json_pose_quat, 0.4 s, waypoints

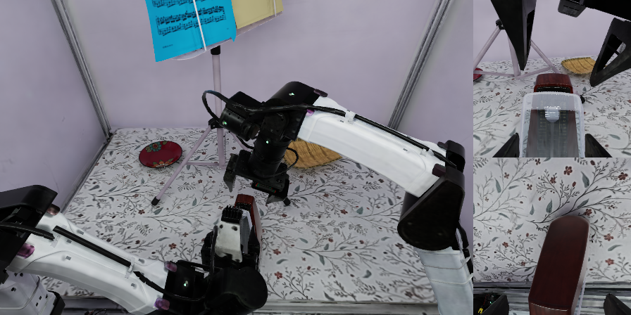R 233 -4 204, 13 22 -97, -19 -95 -25, 79. L 163 21 168, 97 -19 -12, -19 -98 2, 55. Camera -177 10 653, 76 3 -65, 3 -100 -1
{"right": {"position": [0.233, -0.004, 0.204], "rotation": [0.119, -0.986, 0.105, -0.056], "gripper": 0.079}, "left": {"position": [0.163, 0.021, 0.168], "rotation": [0.071, 0.745, -0.066, 0.659], "gripper": 0.055}}

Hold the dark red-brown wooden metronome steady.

{"right": {"position": [0.233, 0.001, 0.183], "rotation": [0.097, -0.989, 0.101, -0.034], "gripper": 0.071}, "left": {"gripper": 0.052}}
